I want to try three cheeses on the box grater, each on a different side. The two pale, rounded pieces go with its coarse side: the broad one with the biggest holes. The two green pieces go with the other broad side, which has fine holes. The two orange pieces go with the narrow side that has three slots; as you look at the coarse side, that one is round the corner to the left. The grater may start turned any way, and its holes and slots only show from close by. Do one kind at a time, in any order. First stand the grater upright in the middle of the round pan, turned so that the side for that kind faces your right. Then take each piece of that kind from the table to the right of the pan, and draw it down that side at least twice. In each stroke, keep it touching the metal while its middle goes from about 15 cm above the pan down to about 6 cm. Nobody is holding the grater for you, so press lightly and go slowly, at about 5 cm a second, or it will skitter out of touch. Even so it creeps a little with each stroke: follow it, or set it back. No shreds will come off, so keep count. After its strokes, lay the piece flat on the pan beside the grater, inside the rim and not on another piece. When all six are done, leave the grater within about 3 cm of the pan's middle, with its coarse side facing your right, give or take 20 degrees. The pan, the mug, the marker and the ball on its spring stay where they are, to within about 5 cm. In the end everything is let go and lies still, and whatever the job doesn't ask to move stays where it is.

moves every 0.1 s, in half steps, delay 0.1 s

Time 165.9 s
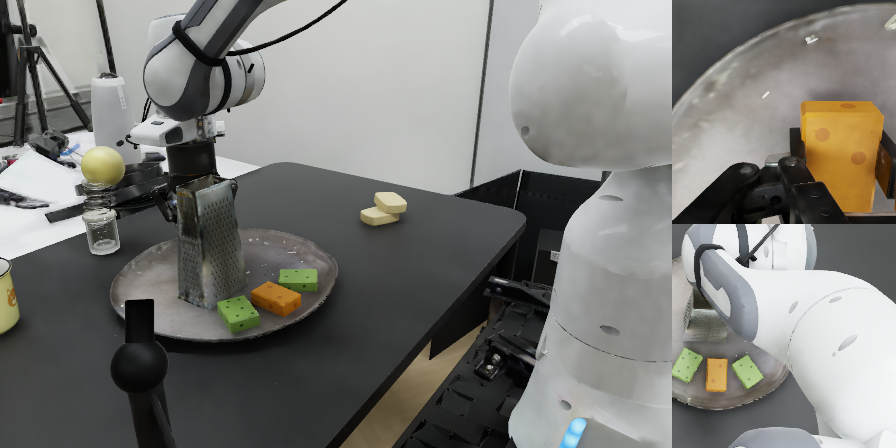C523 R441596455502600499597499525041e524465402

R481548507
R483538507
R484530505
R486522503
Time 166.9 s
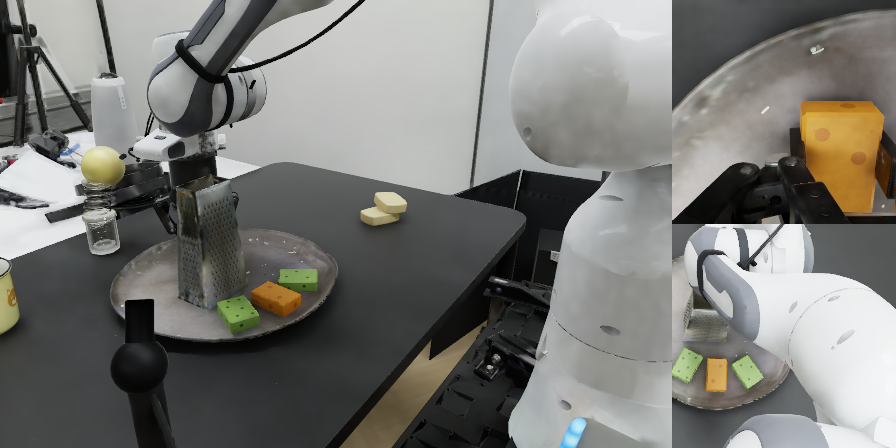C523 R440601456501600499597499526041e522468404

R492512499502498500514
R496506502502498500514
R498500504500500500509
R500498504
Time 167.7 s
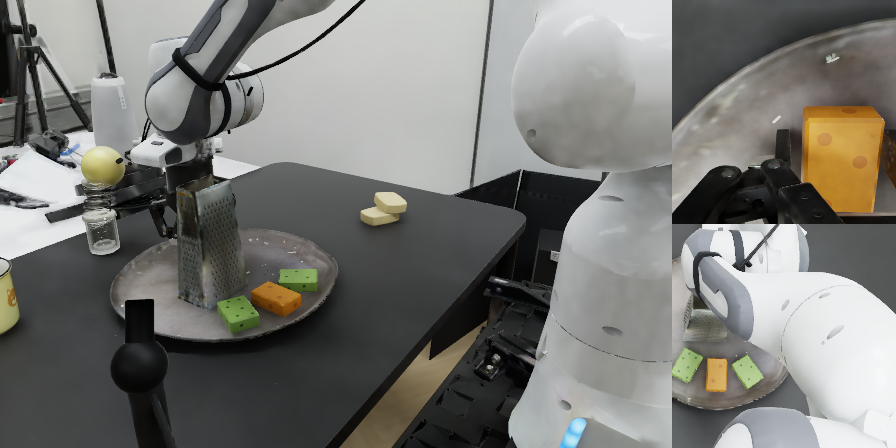C523 R439602456500600500596500526055e521469404

hold
hold
hold
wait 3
R500482498
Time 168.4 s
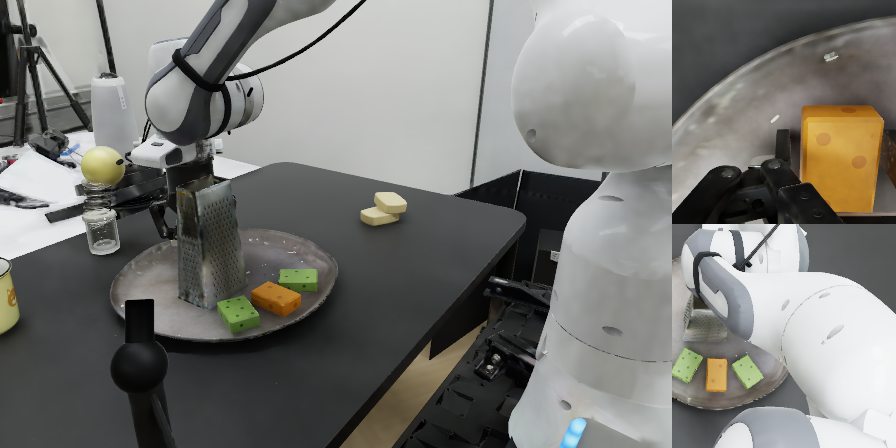C523 R439602456501600500596499526055e521469404

R500466498
R500428498500500502534
R502394496500500502534
R504352494500500500530
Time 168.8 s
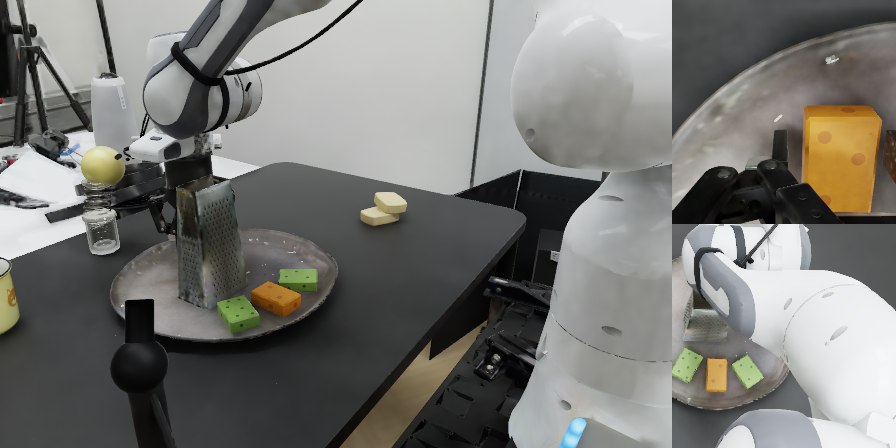C523 R438597457500600500596500527066e523466403

R509326491500500500522
R511312487500500498513
R515310485500500498505
R522334472
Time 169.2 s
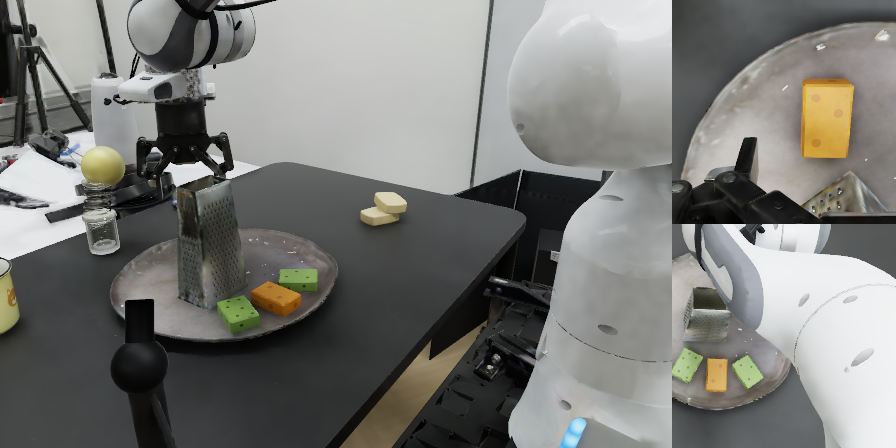C523 R437571457500600500596500527088e527457397

R527358460
R537402441500530500500
R546438425500558500500
R560474405500582498500
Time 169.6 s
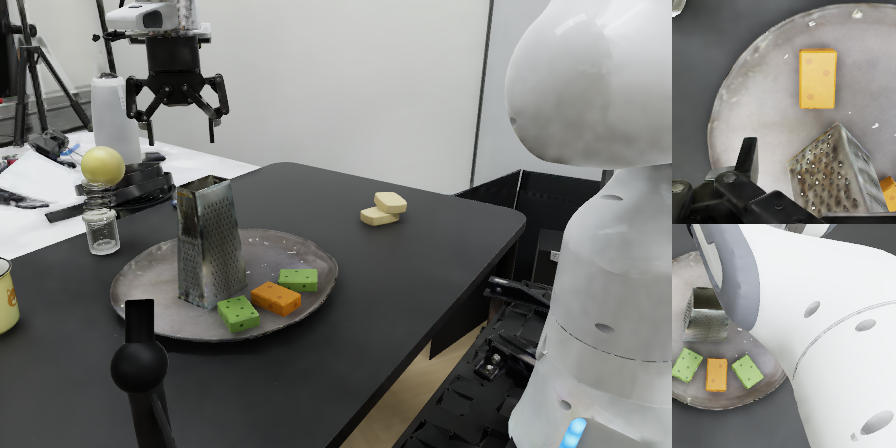C523 R438552453499600499598501518088e531447388

R569494389500594496500
R574504384504598498500
R576508382506600498500
R568504401508584499500
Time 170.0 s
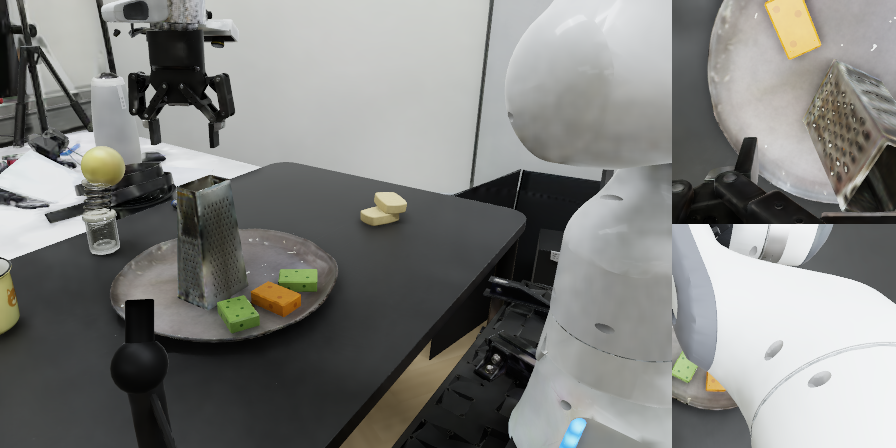C523 R444553438500600496596499473088e534440378

R563502419508570499500
R548498450508546499500
R536498473508530501500
R525498488506518502500
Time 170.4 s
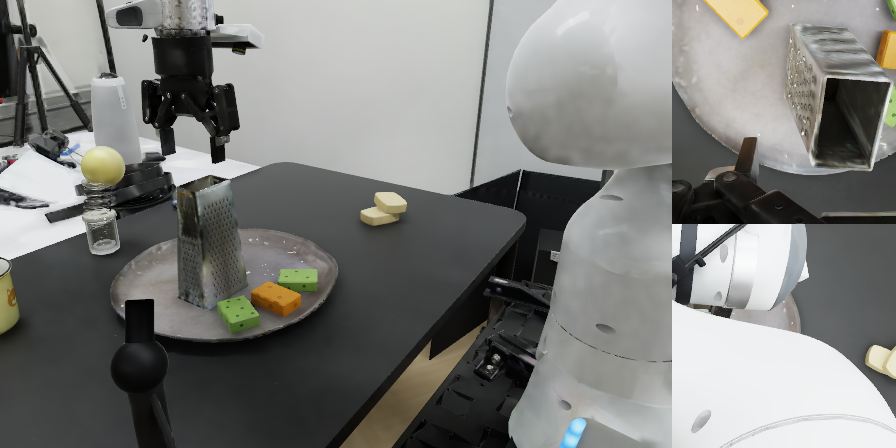C523 R450553428501600497587497451088e537435370

R519500493506514502500
R516500497506512502500
R516500497506512502500
R514498497504508500500
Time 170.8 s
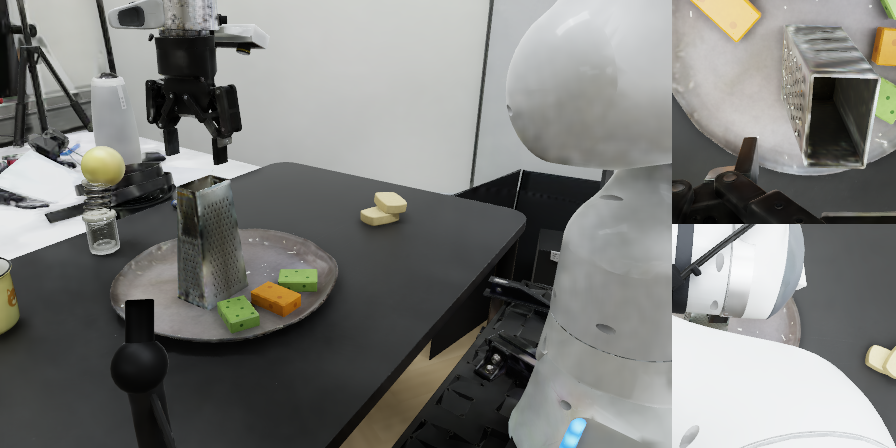C523 R451553428500600498585499447088e538434368

R510496495
R504496496
hold
hold
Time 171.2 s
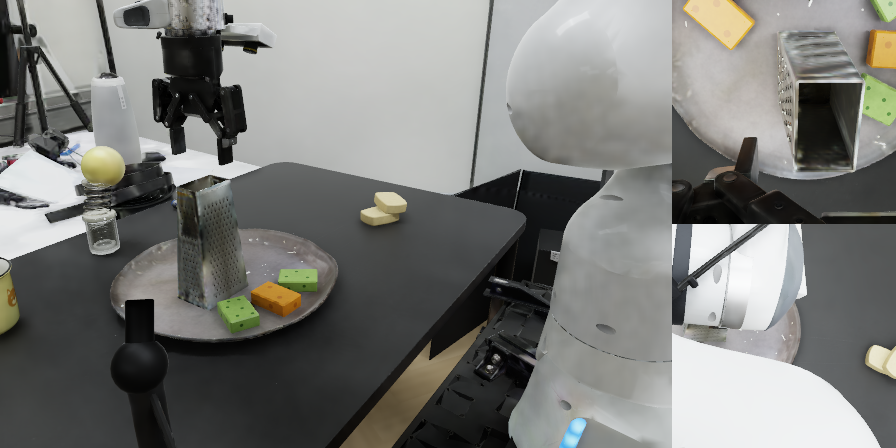C523 R452552428501600500584499445088e539433366

hold
R498502502
R498502502
R498502502
R496502502
R496502500
R496502500
R496502502
R498502502
R498502502
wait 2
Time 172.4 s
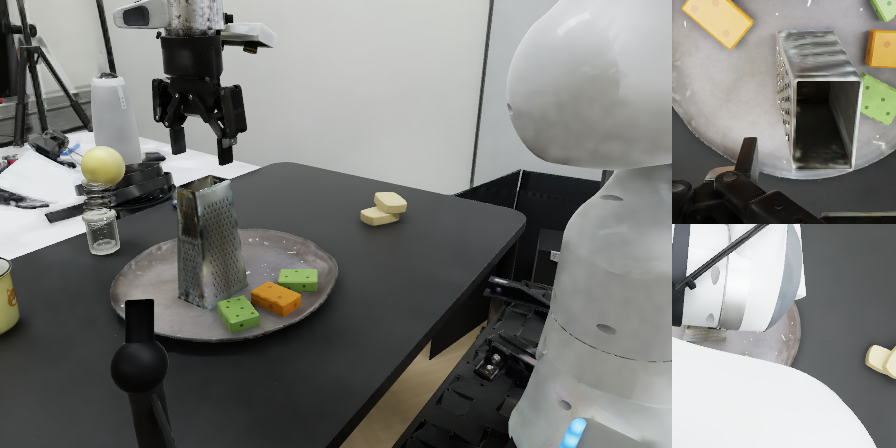C523 R452553427501600500584499445088e539433365

R496500502
R496498502
R498498502
hold
hold
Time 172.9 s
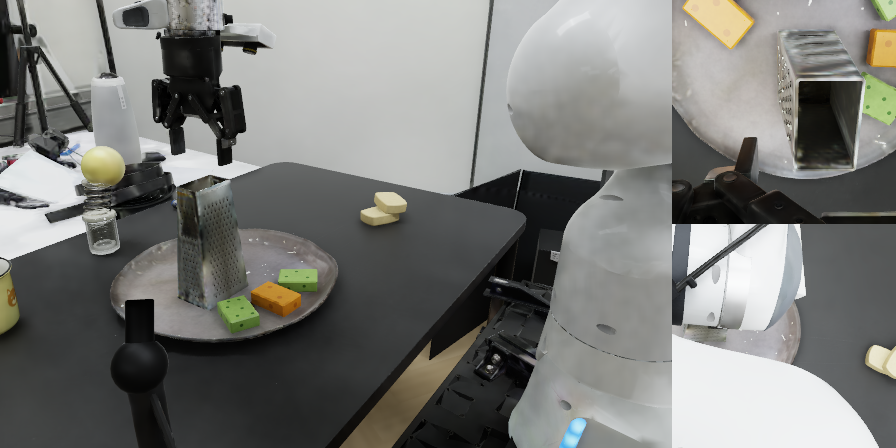C523 R452553428501600499584499445088e538433366

hold
hold
R498512502500500500483
R496522504500500500483
R491540507500502500487
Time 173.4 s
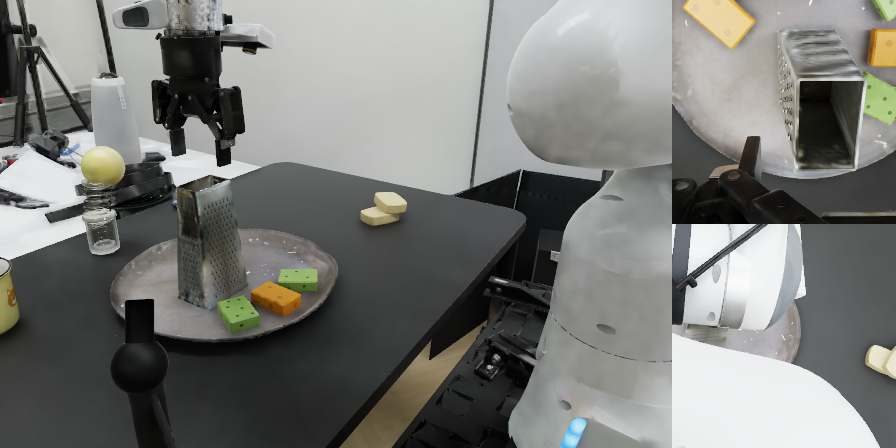C523 R452554428501600499584499445076e538434367

R487552511
R491558511
R493558511
R495552510504504498500
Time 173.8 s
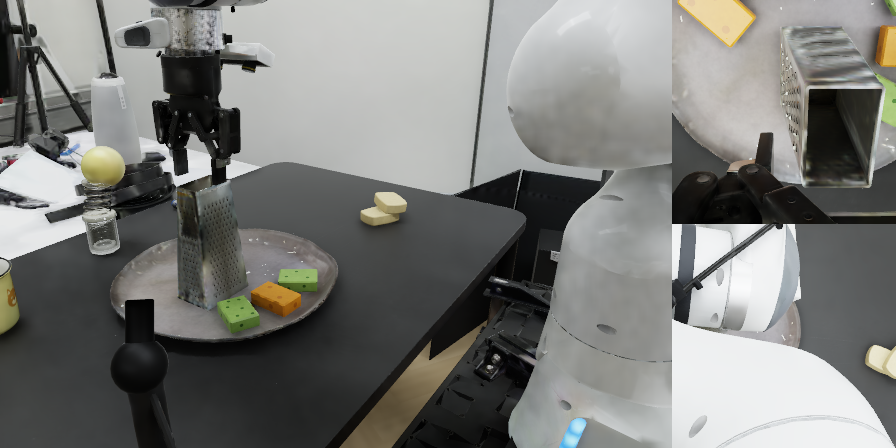C523 R451561428500600497584499446072e536436371

R495546508506504498500
R498538506506504498500
R498534506506502498500
R504522502506502498500
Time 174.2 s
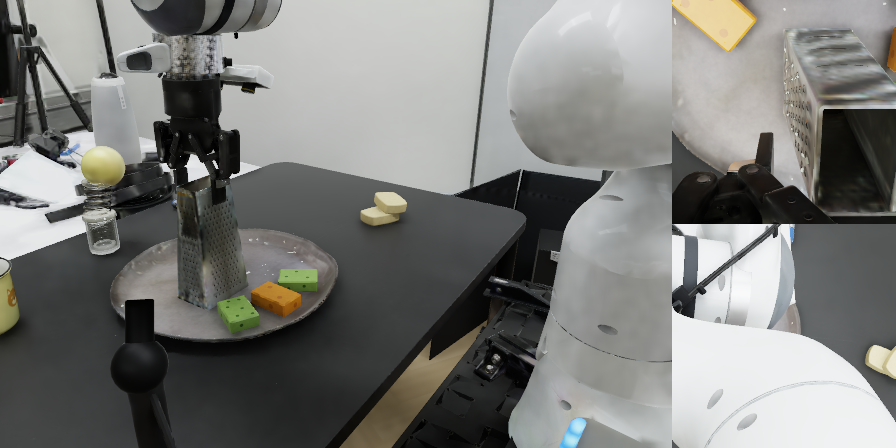C523 R450567428500600497584498446072e535438375

R510514499506502498500
R512504499506504498500
R514498497508504499500
R514498497508504499500
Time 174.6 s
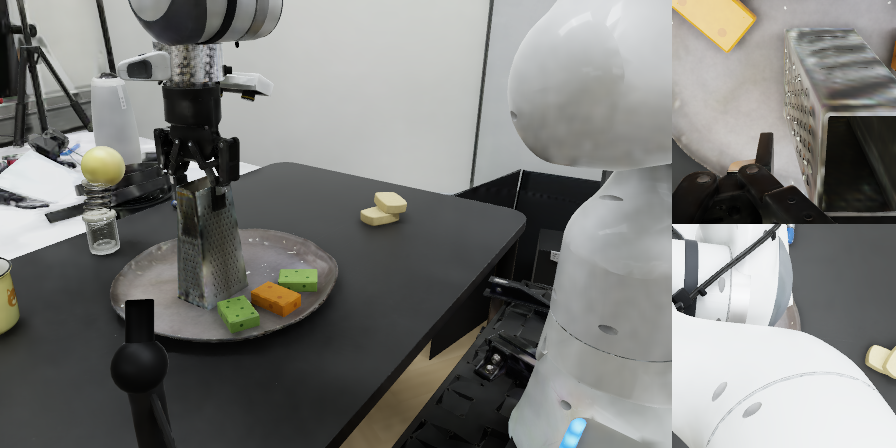C523 R450569428500600496584498446072e534439376

R514498497508502499500
R514498497506502498500
R514498497506502498500
R514498497506502498460
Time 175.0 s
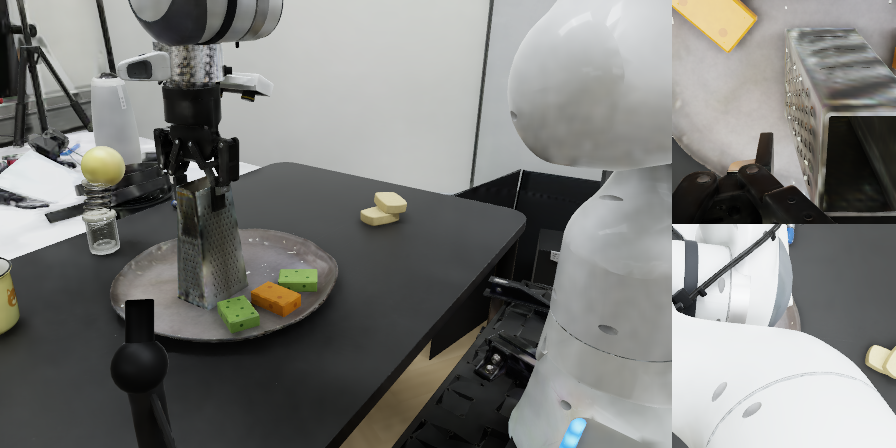C523 R450569428499600497584499445072e534439376

R514498497506502498460
R514496499506502498460
R512494499506502498460
R510494501504502498460
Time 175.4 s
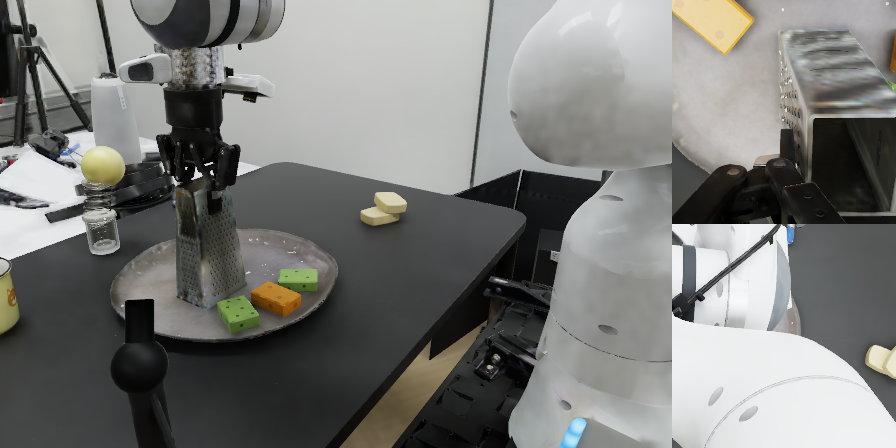C523 R451569428500600498583499445047e534438375

R506496500504502498460
R502496502502500500460
R498496504500500500460
R496498502
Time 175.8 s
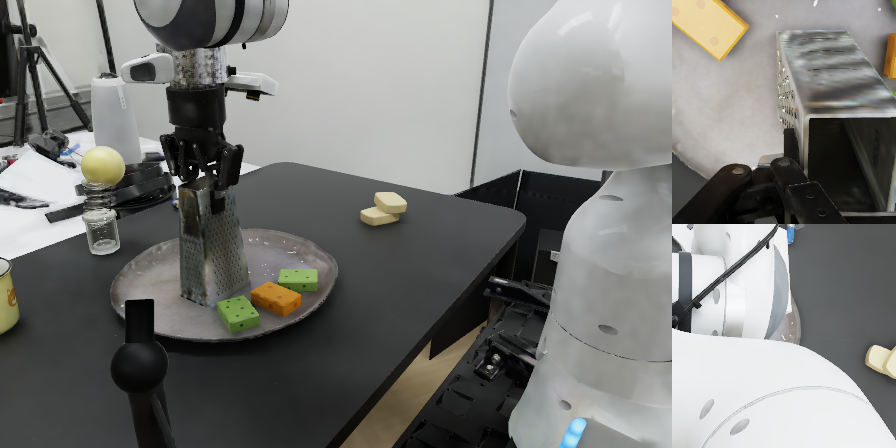C523 R452568427500600500583500444047e535437374

R496498502
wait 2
R496486502
R496472502
R498458502500510500490
R500450502498522500490
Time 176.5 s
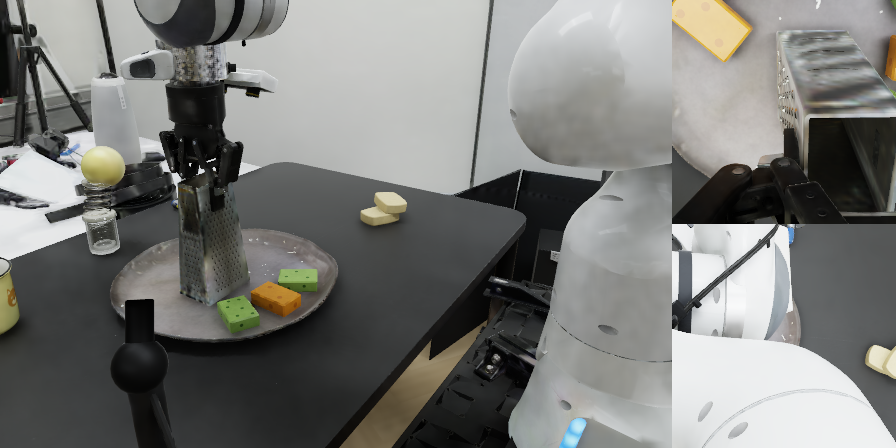C523 R452566428500600501583501444047e536437373

R506458502496544500490
R508468505496560500490
R511482509494570500490
R511492511494576500490
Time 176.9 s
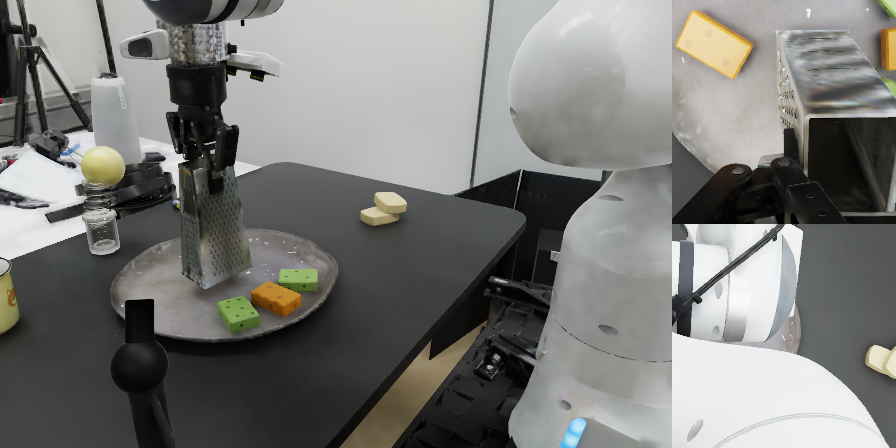C523 R453561430500600502566502425047e537435370

R513498513494578502490
R511498513494580502490
R509498513494580502490
R507498515496580502490
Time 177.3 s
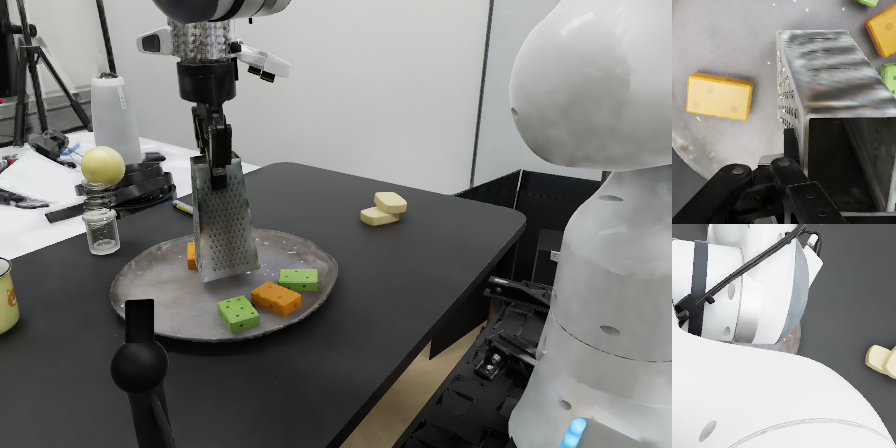C523 R456561433501600502532501405047e537435370

R507496515496580502490
R507496515496580502490
R507496517496580504490
R507498517496580504490
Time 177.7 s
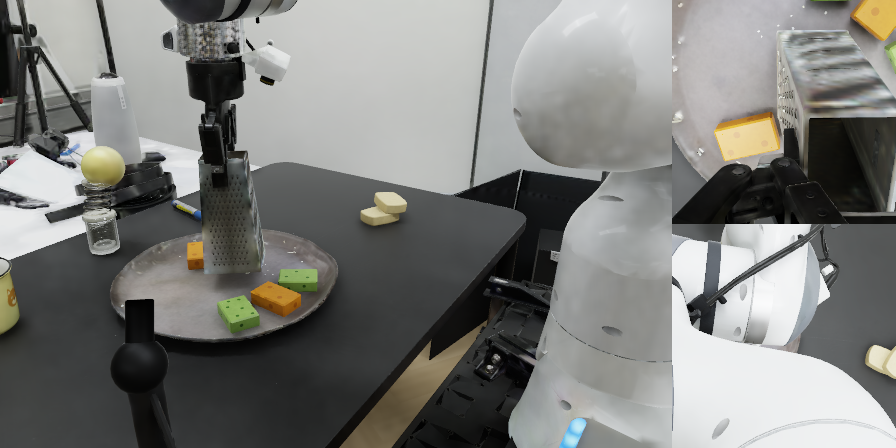C523 R458561436501600501492502400047e537435370

R505502514496576504490
R503506512496572502490
R497518508496556502490
R494528504496540504490
